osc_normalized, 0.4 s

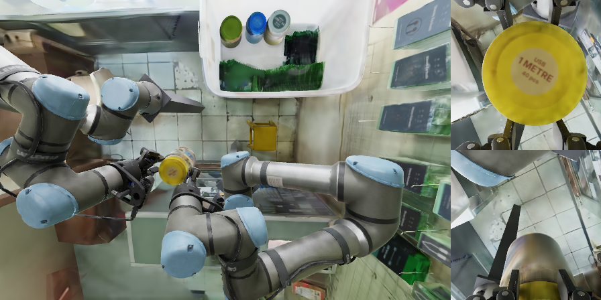R -11 -77 701, -8 21 -98, -94 -34 0, 41. L -50 25 699, 15 -21 -97, -94 -33 -7, 41. Camera 242 -41 1257, -18 -10 -98, 70 -71 -6

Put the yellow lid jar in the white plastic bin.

[0.147, 0.020, 0.001, 0.000, -0.008, -0.011, 0.08, 0.144, 0.019, 0.002, 0.000, 0.000, 0.000, 0.09]
